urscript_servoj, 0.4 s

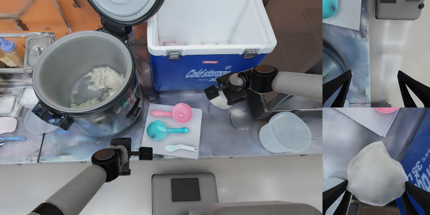R joints -82 37 -89 -100 9 34 -56, 431 -100 221, 5 0 -100, 95 30 5, 74. L joints -85 93 -115 -126 -4 23 -44, 202 311 181, 0 1 -100, -100 0 0, 78. Camera 94 183 900, 40 -2 -92, -4 -100 1
servoj([-1.4254, 0.6519, -1.5603, -1.7463, 0.1593, 0.5894, -0.9725]) # right
rq_move(45) # right
servoj([-1.4886, 1.6296, -2.0079, -2.2046, -0.0765, 0.3975, -0.7697]) # left
rq_move(33) # left

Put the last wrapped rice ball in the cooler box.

servoj([-1.6115, 0.6924, -1.4327, -1.7498, 0.2103, 0.5999, -1.1202]) # right
rq_move(51) # right
rq_move(29) # left
